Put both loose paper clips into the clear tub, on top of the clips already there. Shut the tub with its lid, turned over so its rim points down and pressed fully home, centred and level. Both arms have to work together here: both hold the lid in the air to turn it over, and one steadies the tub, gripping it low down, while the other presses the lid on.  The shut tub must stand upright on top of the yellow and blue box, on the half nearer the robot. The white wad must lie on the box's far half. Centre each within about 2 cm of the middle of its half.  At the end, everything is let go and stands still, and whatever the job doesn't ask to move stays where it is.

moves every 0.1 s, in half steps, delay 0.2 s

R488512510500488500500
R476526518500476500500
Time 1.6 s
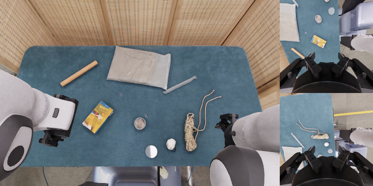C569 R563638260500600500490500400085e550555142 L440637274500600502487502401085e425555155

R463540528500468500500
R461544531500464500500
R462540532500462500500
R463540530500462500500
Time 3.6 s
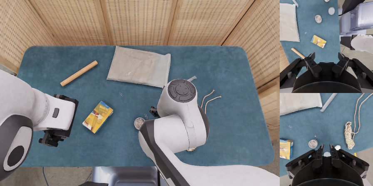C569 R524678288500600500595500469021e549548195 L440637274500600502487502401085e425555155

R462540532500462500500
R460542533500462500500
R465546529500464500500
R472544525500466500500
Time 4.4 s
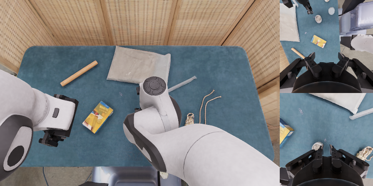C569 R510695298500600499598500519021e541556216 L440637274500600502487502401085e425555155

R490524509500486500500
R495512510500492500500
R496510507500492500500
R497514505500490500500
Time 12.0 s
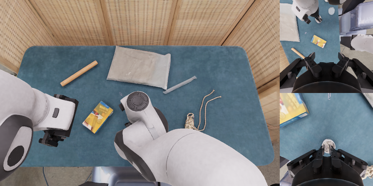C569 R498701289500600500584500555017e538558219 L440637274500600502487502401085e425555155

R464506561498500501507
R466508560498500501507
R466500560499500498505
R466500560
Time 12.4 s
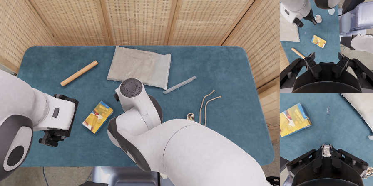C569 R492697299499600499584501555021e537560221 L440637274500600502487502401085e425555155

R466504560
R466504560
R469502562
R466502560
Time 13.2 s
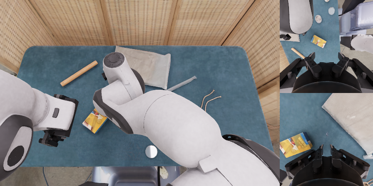C569 R478698323500600499584501555024e531574236 L440637274500600502487502401085e425555155

R491518519
R491524519
R493518517
R493508512
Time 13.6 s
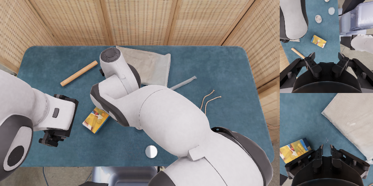C569 R475701328500600499584501555024e529580240 L440637274500600502487502401085e425555155

R496508507
R499514504
R501518502
R499514504
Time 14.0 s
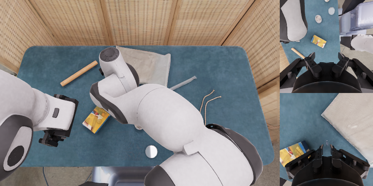C569 R473703330500600499584501555024e528583242 L440637274500600502487502401085e425555155

R499512504
R499506504
R501504502
hold
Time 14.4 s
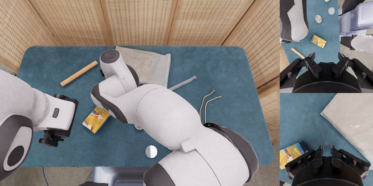C569 R473706330500600498584501555024e527585243 L440637274500600502487502401085e425555155

hold
R501506502
R501512502
R501512502
R501512502
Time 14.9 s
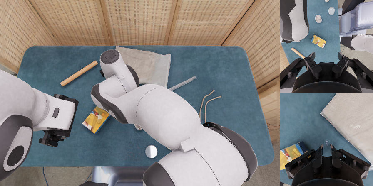C569 R473707330500600499584501555024e527585243 L440637274500600502487502401085e425555155

R499512502
R499512502
R499514502
R501512504
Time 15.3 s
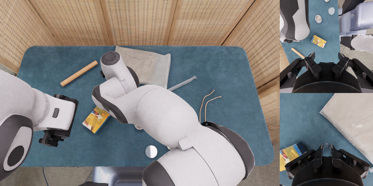C569 R474709330500600499584501555024e527586244 L440637274500600502487502401085e425555155

R501510502
R499510502
R499508502
R499508502
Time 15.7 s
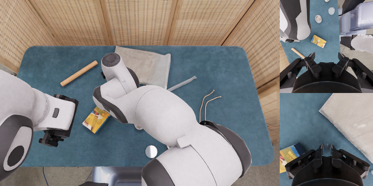C569 R474712330500600499584501555024e527588244 L440637274500600502487502401085e425555155

R501508502
R501508502
R501508502
R501512502
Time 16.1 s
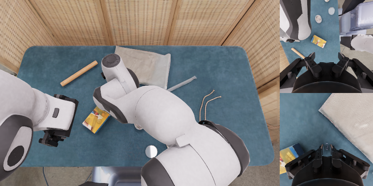C569 R474713331500600499584500555024e526588245 L440637274500600502487502401085e425555155

R501514502
R500500500
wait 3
R502502499500500500476
R502502499500500500476
R500502500500500500479
R497504497500500500488
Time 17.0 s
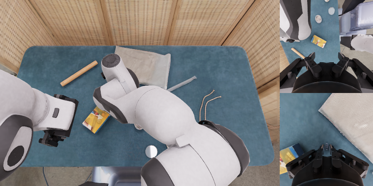C569 R474713331500600499584500555016e526588245 L440637274500600502487502401085e425555155

R498504499500500500494
R500502500500500500494
R500480500500500500494
R500456500
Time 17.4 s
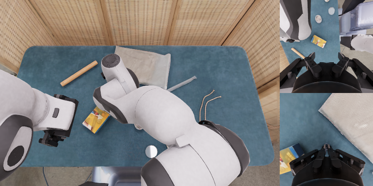C569 R474713331500600499584500555006e526588244 L440637274500600502487502401085e425555155

R502428499
R504418499
R503454497
R501490498
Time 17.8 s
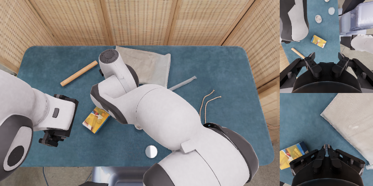C569 R473703331501600500584500555006e527584242 L440637274500600502487502401085e425555155

R502510499
R501502504
R501492504
R501494502
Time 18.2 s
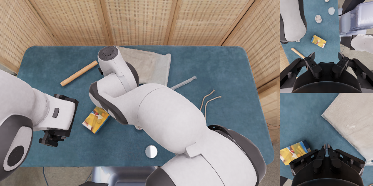C569 R474700330501600499584500555006e528582241 L440637274500600502487502401085e425555155

hold
hold
hold
R510500484
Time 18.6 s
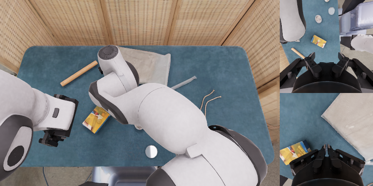C569 R474699330501600499584500555006e529581240 L440637274500600502487502401085e425555155

R522498468
R531498451
R534496446501502502494
R535498443
R536498445500504500494
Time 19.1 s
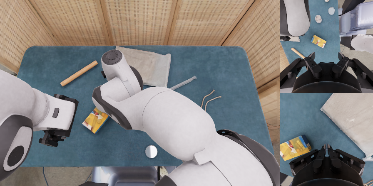C569 R478699324501600499584500554006e531576237 L440637274500600502487502401085e425555155

R536498445
R533498444
R533498444
R536498445502502501494
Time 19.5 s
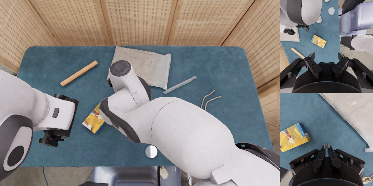C569 R486699313501600498585500553006e535568231 L440637274500600502487502401085e425555155

R534498446
R536498445
R532496446501502502494
R531496451
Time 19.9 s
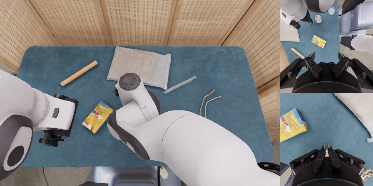C569 R493699301501600499585500552006e538562224 L440637274500600502487502401085e425555155

R525500459
R519502467502502499494
R514510477
R513518479
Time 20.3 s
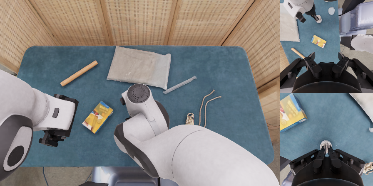C569 R499699292500600499586501551006e540558218 L440637274500600502487502401085e425555155

R507524489
R503526497
R501516502500500500514
R501504502500500500511
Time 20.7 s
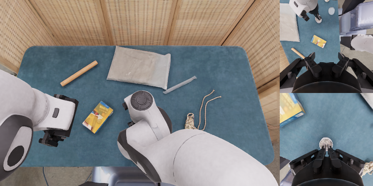C569 R501702288500600499586500551006e541557218 L440637274500600502487502401085e425555155

R499498502500500500510 L515514495500502500500
L533526492500504500500
R508474498499502502500 L550540487500506500500
R515446500 L553542488500506500500
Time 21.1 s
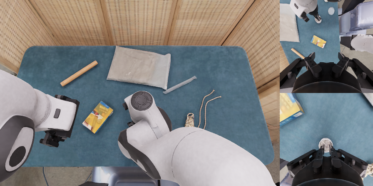C569 R501704289500600499586501551017e541558218 L441638274500600501486501401085e425554156

R531432499491506517500 L553544488500508500500
R538442495483510528500 L553544488500508500500
R541466498479510535500 L554544486500506500500
R537476499483510532500 L552544486500506500500
